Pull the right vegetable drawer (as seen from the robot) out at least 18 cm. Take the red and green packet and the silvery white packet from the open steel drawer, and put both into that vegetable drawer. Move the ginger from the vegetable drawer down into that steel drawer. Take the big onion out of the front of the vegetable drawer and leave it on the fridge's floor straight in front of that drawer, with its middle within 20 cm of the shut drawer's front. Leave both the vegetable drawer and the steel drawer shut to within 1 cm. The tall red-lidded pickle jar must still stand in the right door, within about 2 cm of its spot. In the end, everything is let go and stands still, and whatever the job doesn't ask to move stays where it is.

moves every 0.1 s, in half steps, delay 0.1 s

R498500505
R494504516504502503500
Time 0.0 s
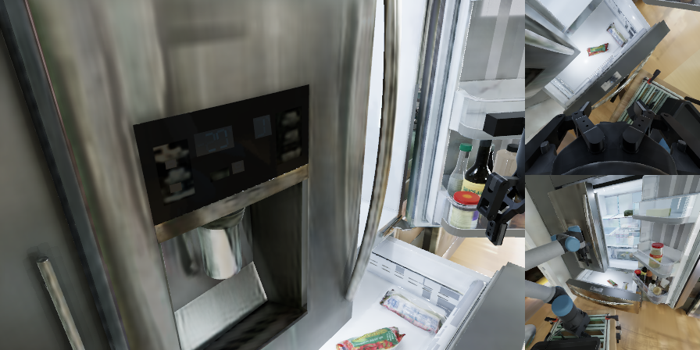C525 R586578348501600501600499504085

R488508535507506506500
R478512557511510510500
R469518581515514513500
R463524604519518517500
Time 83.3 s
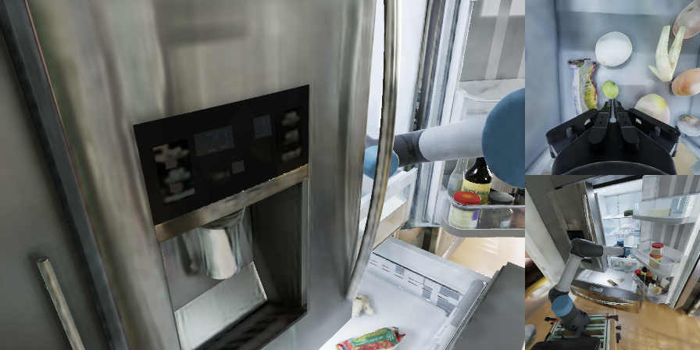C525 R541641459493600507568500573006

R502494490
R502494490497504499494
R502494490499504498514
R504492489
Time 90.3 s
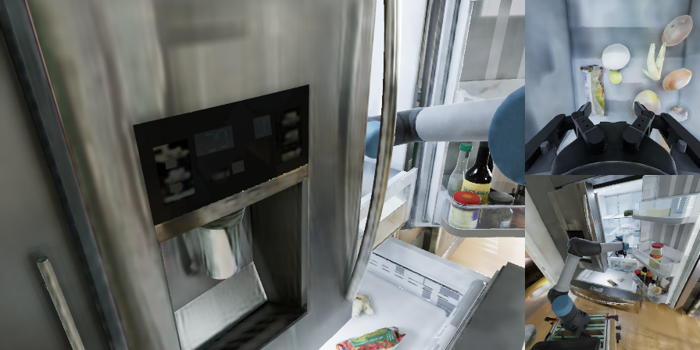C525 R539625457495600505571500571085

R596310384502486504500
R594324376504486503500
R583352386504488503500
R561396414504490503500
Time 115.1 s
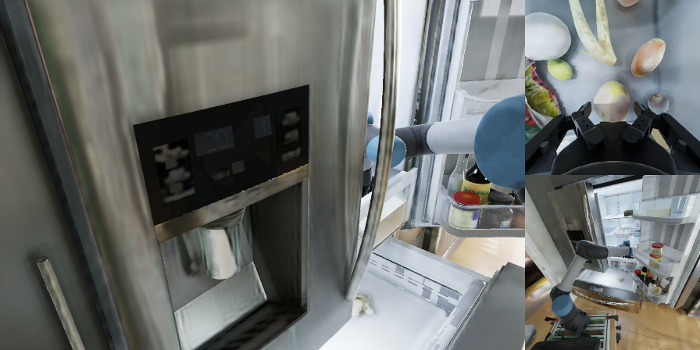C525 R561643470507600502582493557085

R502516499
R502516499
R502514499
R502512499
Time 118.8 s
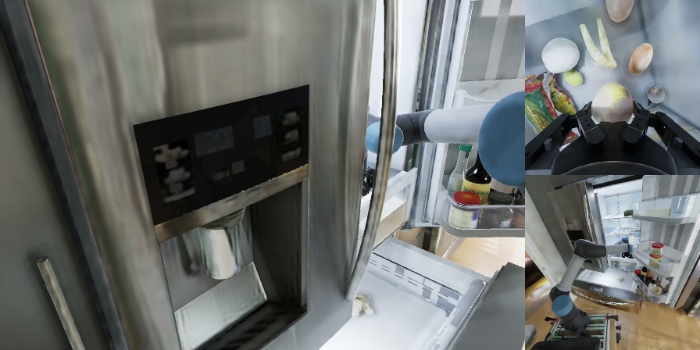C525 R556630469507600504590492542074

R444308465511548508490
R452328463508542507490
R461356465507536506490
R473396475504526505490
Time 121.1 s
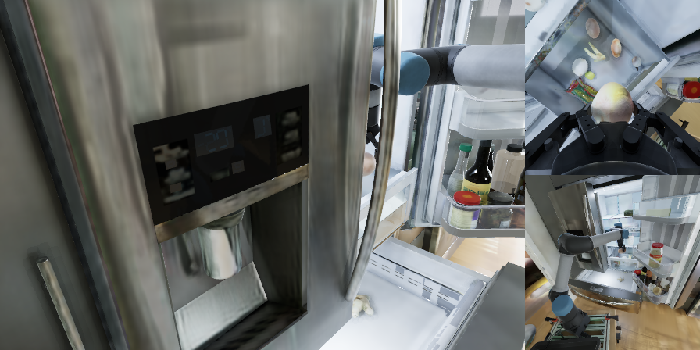C525 R557594451503600506600497494074

R625522324494568507490
R613530327494564505490
R594534347494556505490
R570530381495542504490
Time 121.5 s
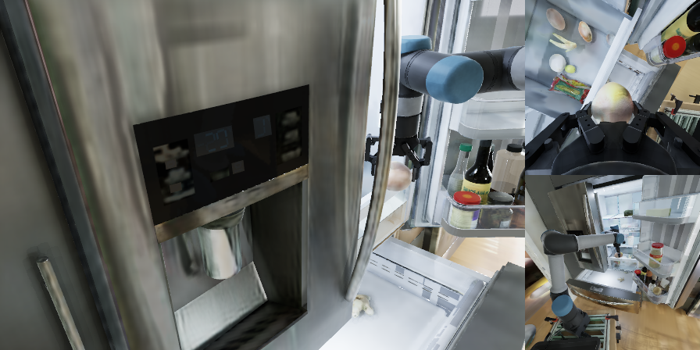C525 R572595431502600504594500467074

R544524420497528504490
R526518452496516502490
R514512473498508501490
R507510488
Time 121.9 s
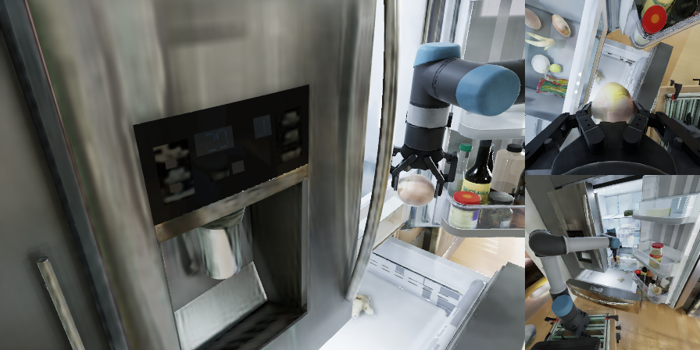C525 R578598420501600502589500454074

R504508494
R503506496
R501506497
R499504498
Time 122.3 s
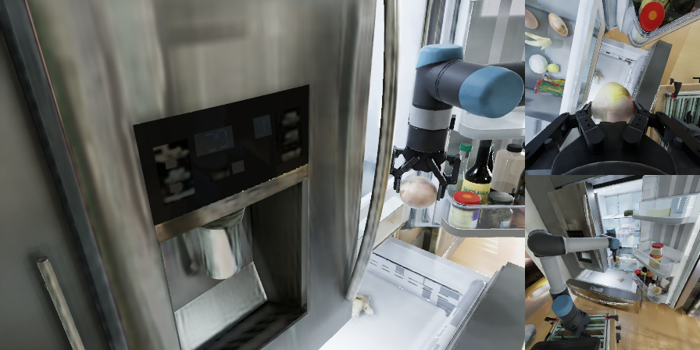C525 R579598419501600502588500453074

hold
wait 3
R498520505500506500490
R491570513498518501490
R484636518498534501490
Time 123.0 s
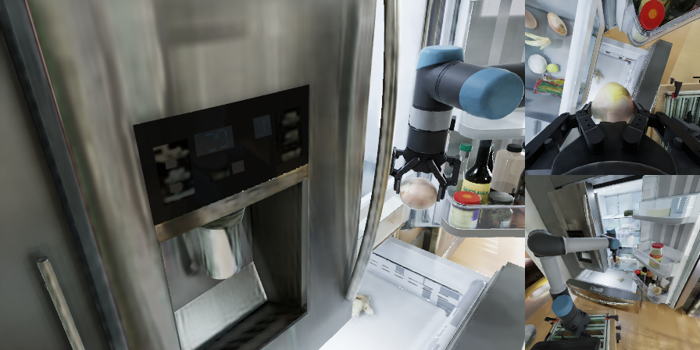C525 R579599419501600502588500452074

R480692518496548502490
R479718512496554502490
R482694504496550502490
R488640499498536501490
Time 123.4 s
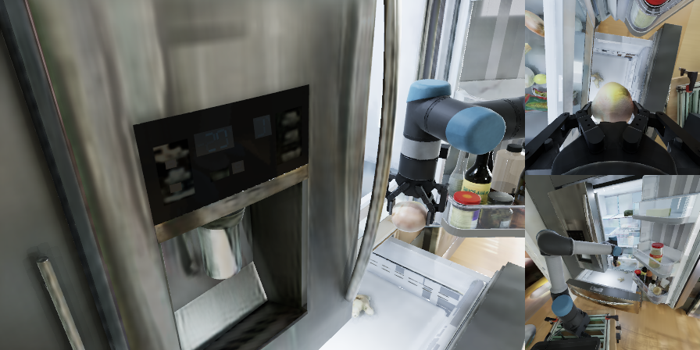C525 R577618421500600501578500438074

R493588494498522501490
R496548495498512501490
R498526496
R498514496
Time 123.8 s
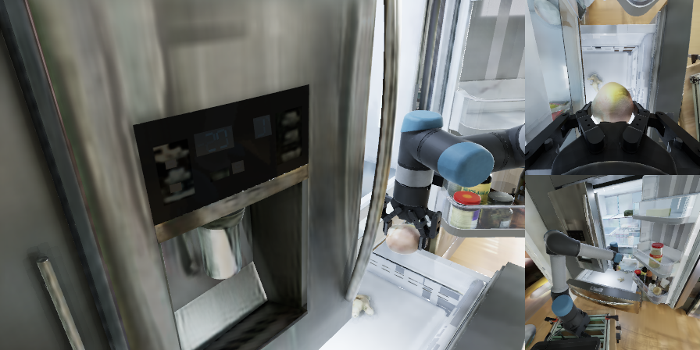C525 R576631421500600500570500429074

R499510498
R499506498
hold
hold
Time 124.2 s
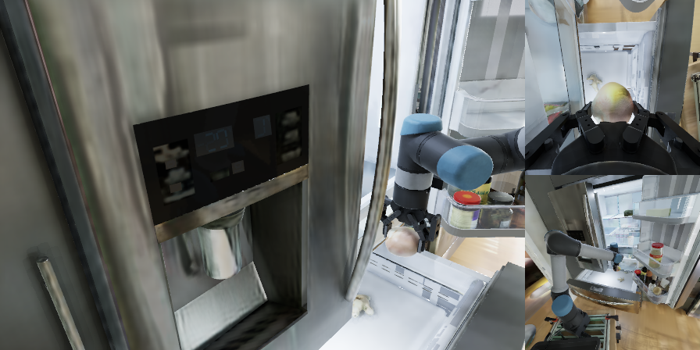C525 R576632421500600500570500428074

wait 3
R491498509
R484498518
R475498527
R471498533
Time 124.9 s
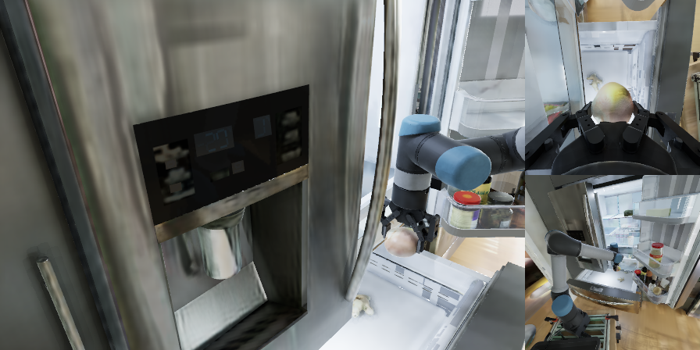C525 R575633421500600500570500428074

R467498538
R467498538
R465496539
R472496531
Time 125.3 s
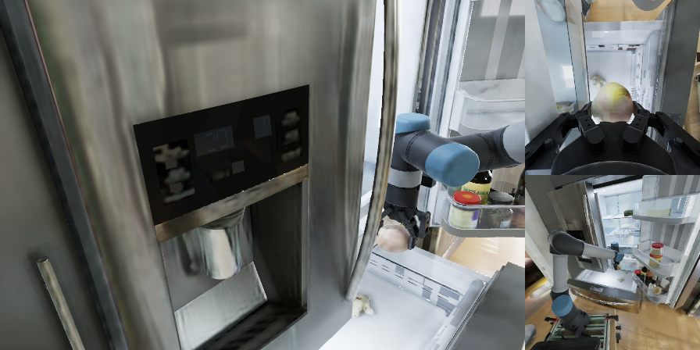C525 R571633425500600499570500428074

R473496532
R471496533
R471496536
R467496538
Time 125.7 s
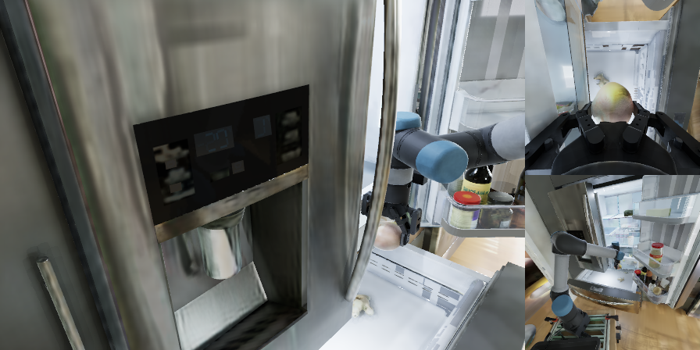C525 R568633428500600499570500428074

R466496540
R466496540
R466496540
R473496532
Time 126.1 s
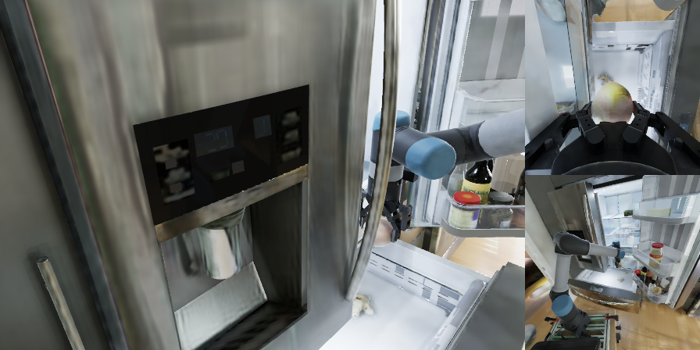C525 R564633432500600499570500428074

R473496532
R473496532
R471496536
R468496540
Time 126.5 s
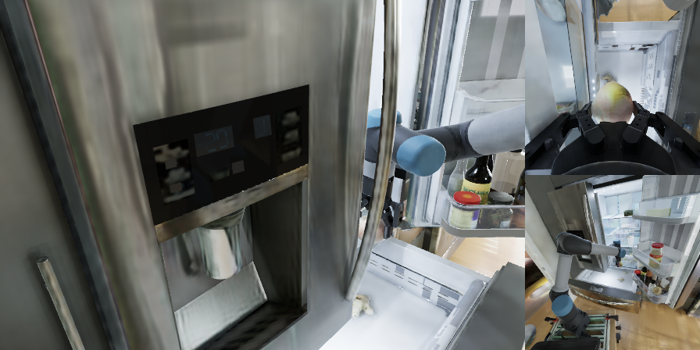C525 R561633436500600499570500428074

R466496540
R466496540
R466496540
R473496532
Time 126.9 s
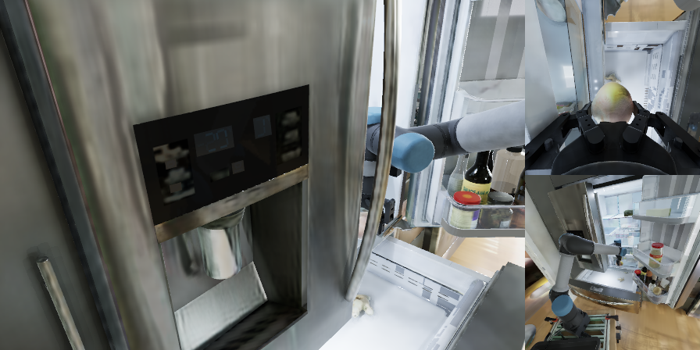C525 R557633440500600499570500428074

R473496532
R474496534
R471496536
R468496540
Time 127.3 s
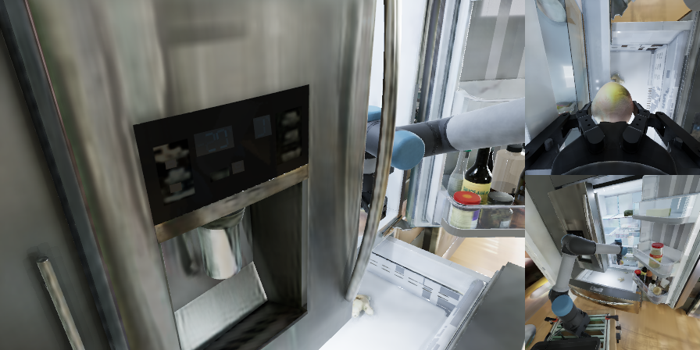C525 R553633444500600499570500428074

R466498540
R466498540
R466496540
R473496532
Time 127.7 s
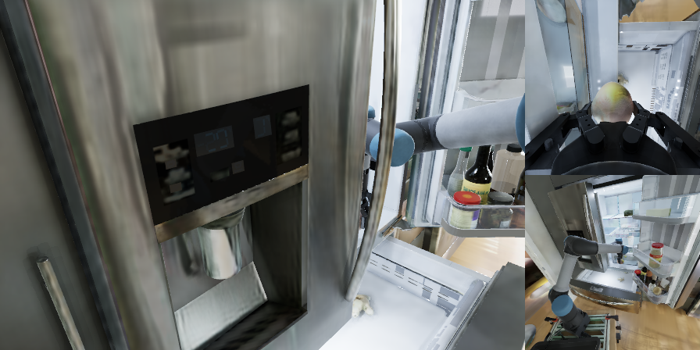C525 R550633447500600499570500428074

R473496532
R473496532
R471496536
R470496539
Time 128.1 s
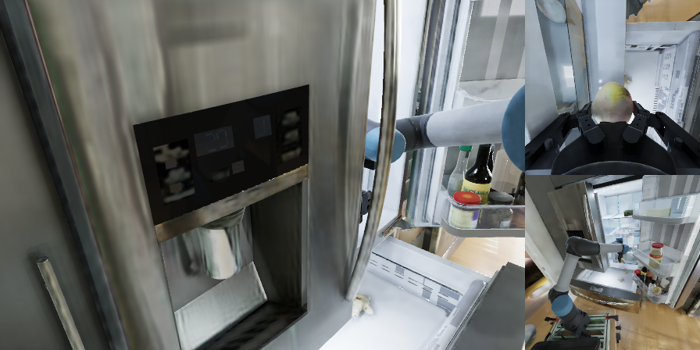C525 R546633452500600499570500428074

R468496540
R468496540
R467498538
R473498532
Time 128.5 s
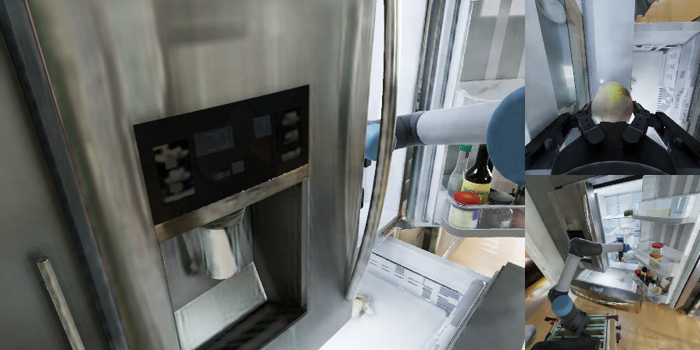C525 R542633456500600499570500428074

R474498530
R478498528
R479496525
R481496525
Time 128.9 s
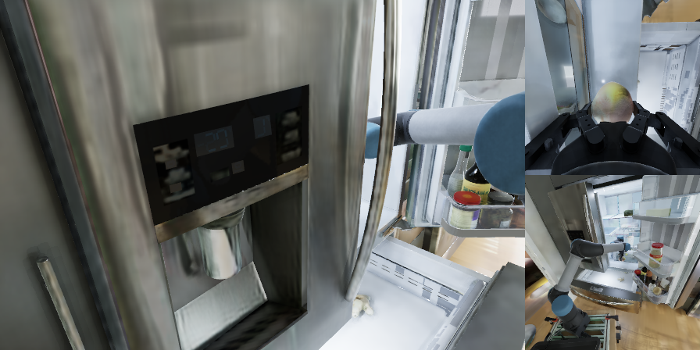C525 R539633459500600499570500428074

R481496525
R482496522
R483496521
R485496520
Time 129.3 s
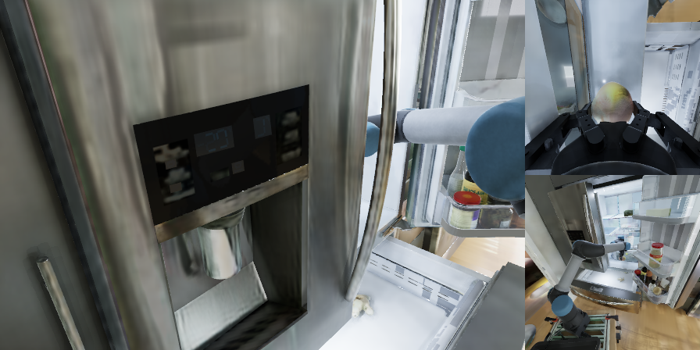C525 R537633461500600499570500428074

R486496518
R488496517
R490498516
R491498513
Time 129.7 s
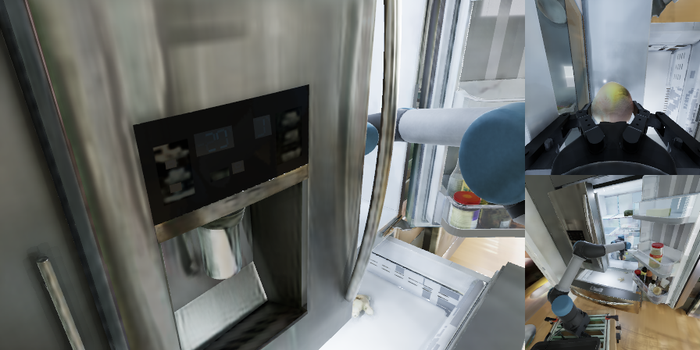C525 R535633463500600499570500428074

R493496512
R493496512
R494496511
R494496511
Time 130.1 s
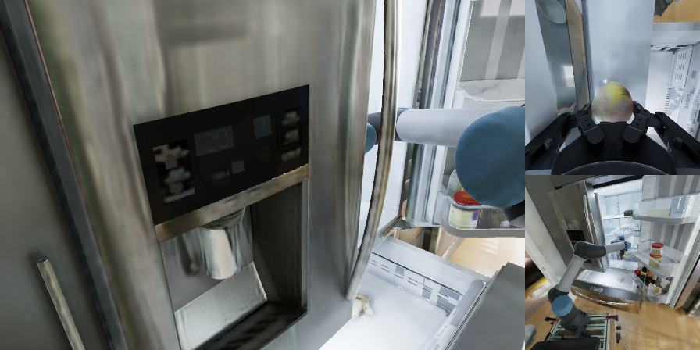C525 R534633464500600499570500428074

R494496510
R494498510
R494498510
R494498510
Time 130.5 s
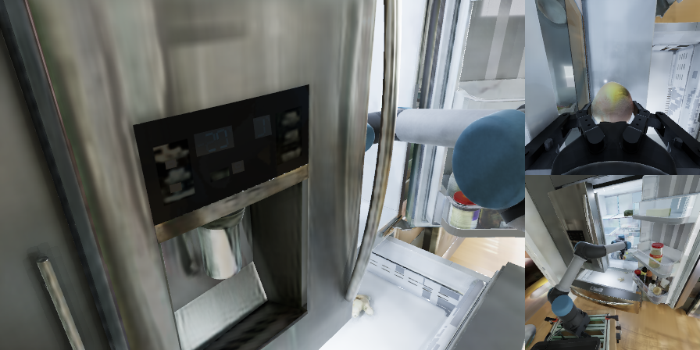C525 R534633465500600499570500428074

R494498510
R494496510
R494496510
R495498509
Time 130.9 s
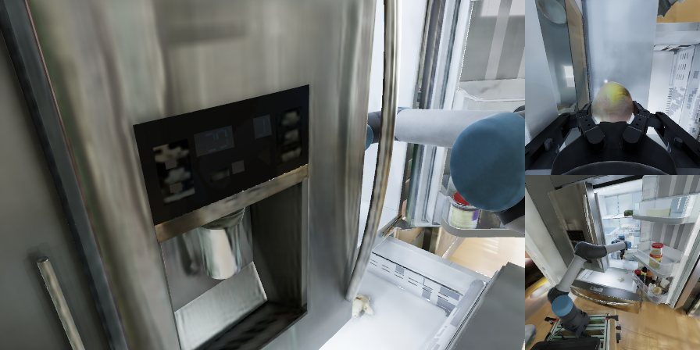C525 R533633466500600499570500428074

R497498508
R498498505
R498498505
R500496504
